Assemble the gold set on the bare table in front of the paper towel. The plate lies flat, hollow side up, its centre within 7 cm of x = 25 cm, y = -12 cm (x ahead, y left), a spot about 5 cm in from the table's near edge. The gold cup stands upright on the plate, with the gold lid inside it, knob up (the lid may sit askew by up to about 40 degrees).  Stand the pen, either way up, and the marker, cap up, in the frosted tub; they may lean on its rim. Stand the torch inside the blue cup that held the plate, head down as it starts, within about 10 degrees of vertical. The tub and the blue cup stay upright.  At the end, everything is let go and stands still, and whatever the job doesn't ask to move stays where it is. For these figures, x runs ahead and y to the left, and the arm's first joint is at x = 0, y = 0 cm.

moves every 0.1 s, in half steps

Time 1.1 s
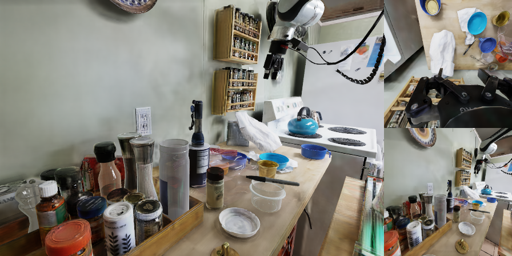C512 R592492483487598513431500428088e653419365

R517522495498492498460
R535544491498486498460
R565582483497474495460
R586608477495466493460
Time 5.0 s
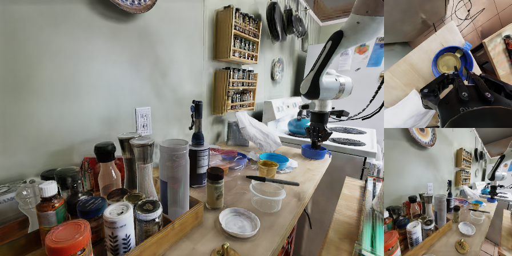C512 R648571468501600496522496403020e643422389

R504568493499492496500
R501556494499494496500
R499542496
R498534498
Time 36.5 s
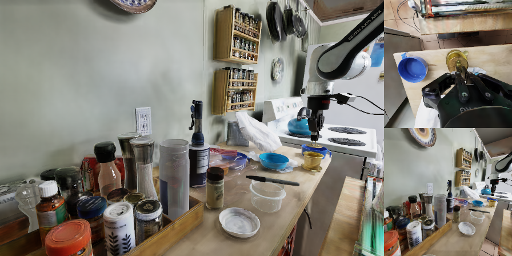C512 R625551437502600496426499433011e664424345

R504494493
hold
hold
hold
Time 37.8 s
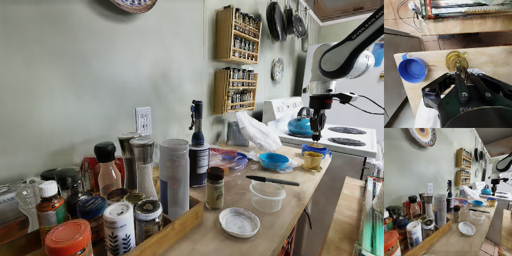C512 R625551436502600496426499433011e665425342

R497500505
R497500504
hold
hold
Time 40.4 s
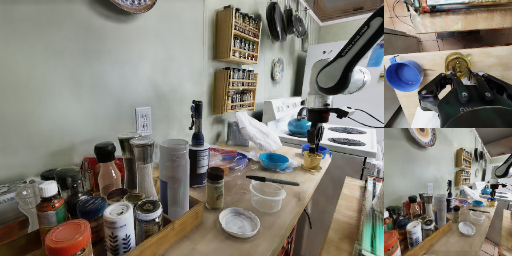C512 R625563436501600496426498433030e659420355

hold
R502466502502498498500
R504436503
R482400496502492498500
R464370488502484500500
R421366476504472503500
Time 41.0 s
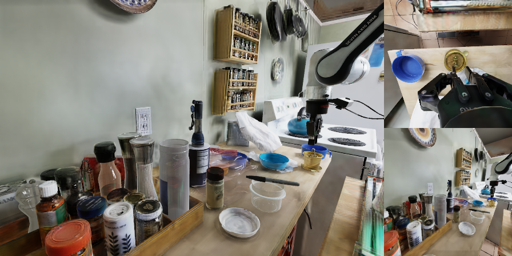C512 R623555437502600497428499431030e663422348

R387372465503462505500
R364384454501456506500
R357392450499452506500
R357396450499452506530
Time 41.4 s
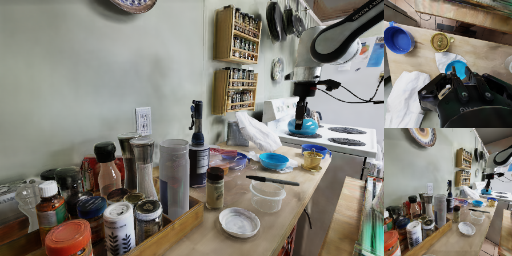C512 R601537432497600500447499415031e672427343

R359398453497452505530
R358398455497452504527
R358400457497452504517
R357402459498450502508
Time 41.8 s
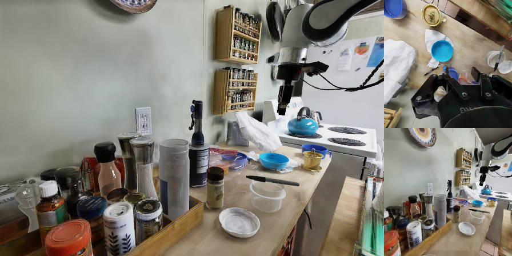C512 R579522426492600501471499404060e674426348

R355406460496450501500
R351412459496450499500
R345418460496450499500
R339432459496450497500
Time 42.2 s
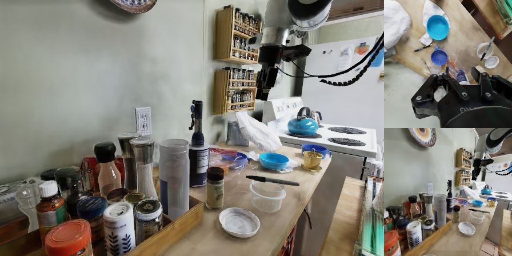C512 R558509420487599501496500400060e668422356

R333444458496450497500
R327456456496450497500
R323464456494450499500
R325468456496450499500
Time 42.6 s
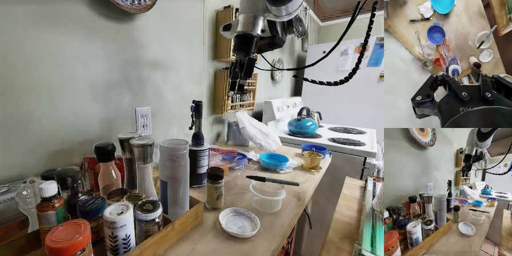C512 R533503414485599499522502402060e653419364

R329468457496452499500
R355472462496460497500
R380474467495466497500
R423478476495478497500
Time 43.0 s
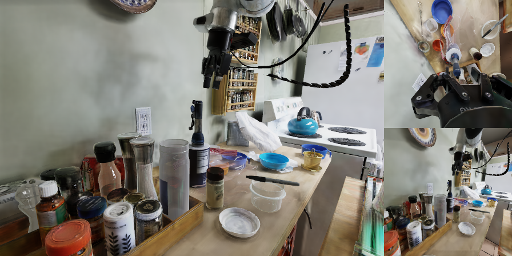C512 R513501409484599497541504409060e637419369

R457482483495488497500
R482482486495494497500
R493482484495496497500
R497482483495498497500
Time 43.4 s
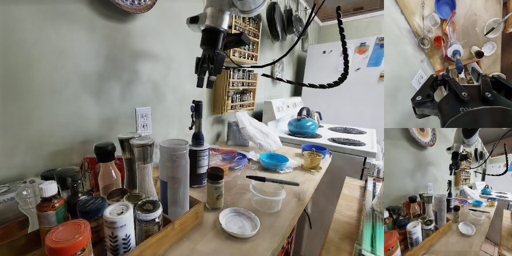C512 R509500409484599496544504410060e633420371

R499484484495498497500
R499488485
R498494491
hold
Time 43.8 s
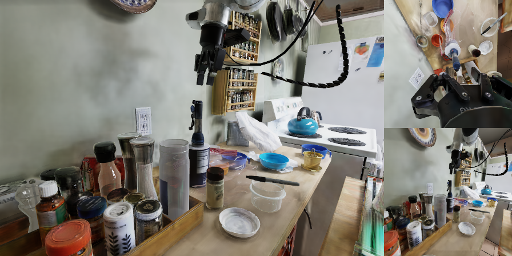C512 R509498407485599494545501411060e633420370

hold
R499502504
hold
hold
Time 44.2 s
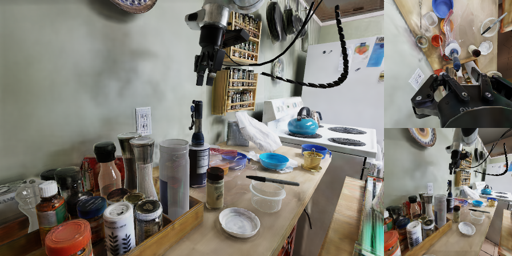C512 R509499407486599494545501410060e632420371

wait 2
R493520494
R486540489498502500500
R482564486
R478580489
R479588492
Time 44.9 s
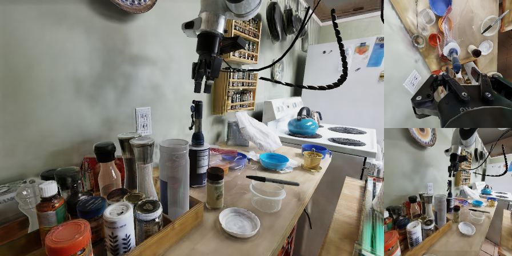C512 R507506405488599492545499411060e629421371

R481588494
R487570495
R491554496
R493540494503502505500
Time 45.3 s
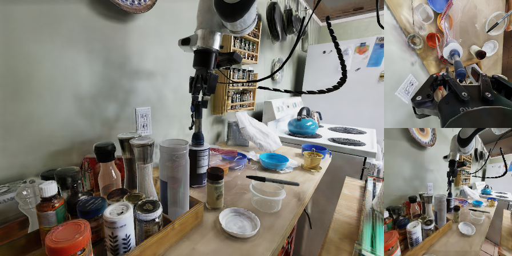C512 R505516405488599492545498411060e624422373

R495532495503502507500
R495522495503502507500
R497514495503502505500
R499510496
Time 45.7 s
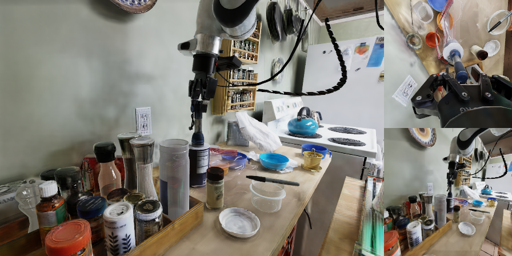C512 R504519405488599492544498410060e623422373

R499506496
R498506498503500505460
R498506498503500505460
R500506498503500505460
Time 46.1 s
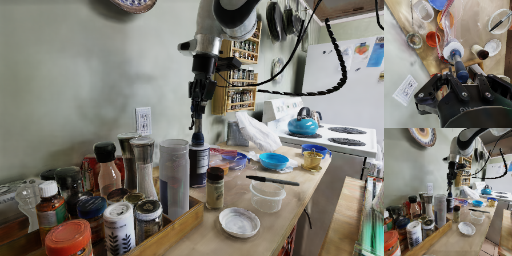C512 R504520405487599493544499410041e623422373

R503504496502500502460
R504500499502500502464
R506496499500502500473
R506496501500502500472
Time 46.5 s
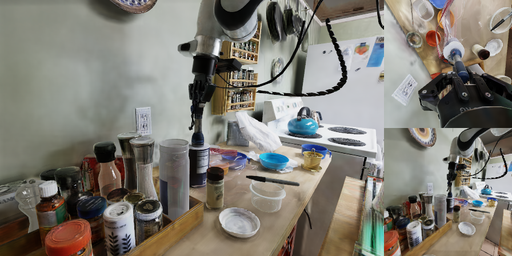C512 R503520404486599493545500411027e624422373

R506496501500502500472
R506496501
R504496501
hold
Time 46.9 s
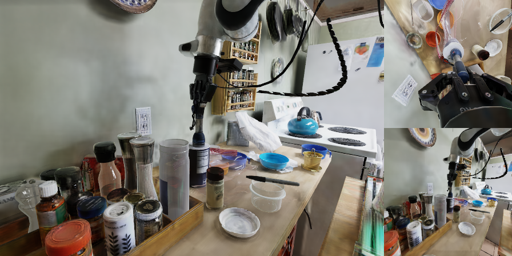C512 R504520404486599493544500410027e624422372

hold
hold
hold
hold
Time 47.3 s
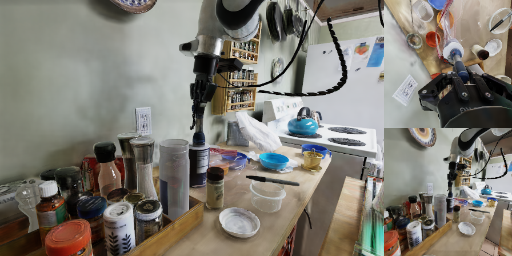C512 R504520404486599493544500410027e625422372

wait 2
R498472502
R498446502
R527434516500504500490
R559430530500508498490
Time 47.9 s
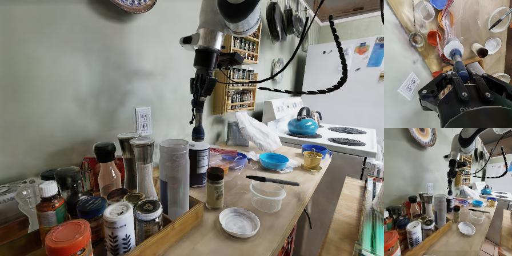C512 R504515405484599494543501410027e626421372

R608456551501514496490
R644482566501520496490
R671506574501524496490
R683518572501526494490
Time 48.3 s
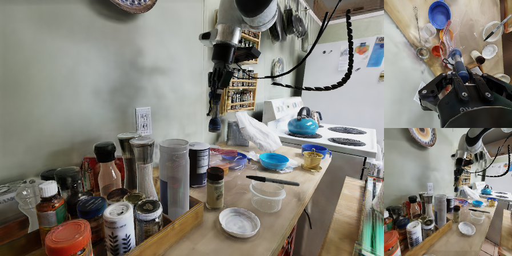C512 R522510416484599494532500405027e640419369

R684518570503524496490
R678518567502524498490
R674516566504524499490
R672514568504524499490
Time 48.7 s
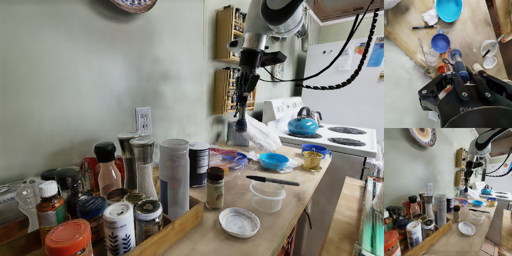C512 R548513427485599496518498402027e656419364

R670516569506524499490
R669516571506522501490
R667518571504522501490
R667520571504522501490
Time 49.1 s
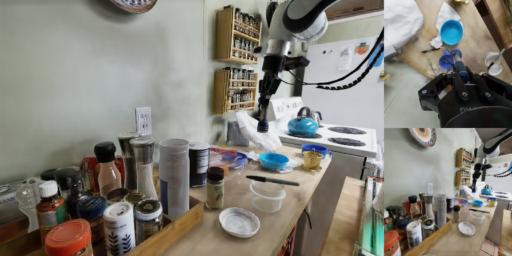C512 R573516438484599498503498400027e667422357

R665524573504520499490
R665526573504520499490
R662528574505520497490
R662530574505520497490
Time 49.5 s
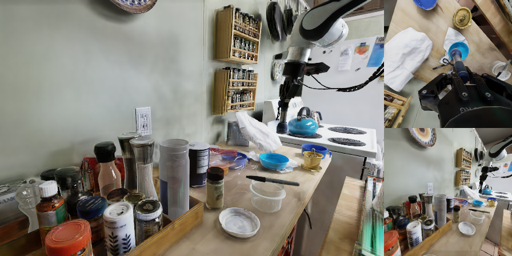C512 R597520449484599500489498401027e673425351

R660532578507520497490
R659534580507522497490
R661536580505522497490
R663538582503522496490
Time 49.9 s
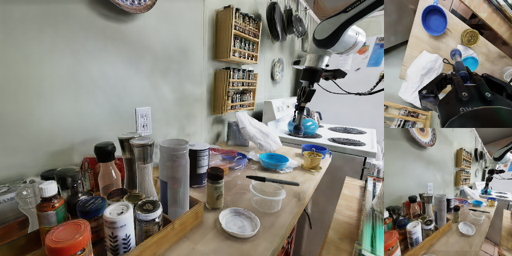C512 R620525459482598503475499403027e673425349

R658540583503520495490
R656540585502518492490
R633532578502514490490
R614524570500510488490
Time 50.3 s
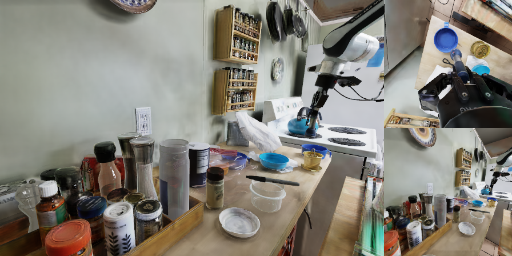C512 R640530468480598506464499407027e672424352

R577514553500504488490
R549508539500500488490
R529504528500498490490
R522500523502496492490
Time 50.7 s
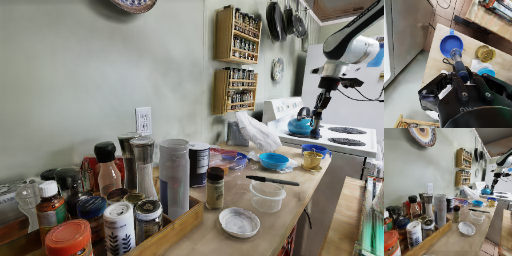C512 R645532471483598506462499408027e670423355

R520498522502496492490
R518498520502496492490
R517498518501498494490
R514500513
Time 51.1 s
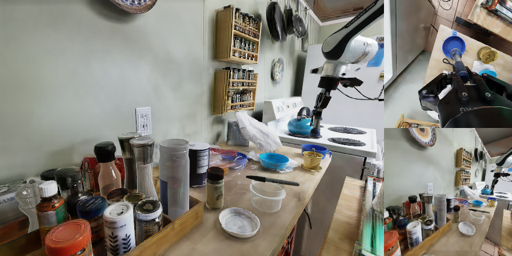C512 R647531473484599507463500407027e669423357

R509502506
hold
hold
R496498497
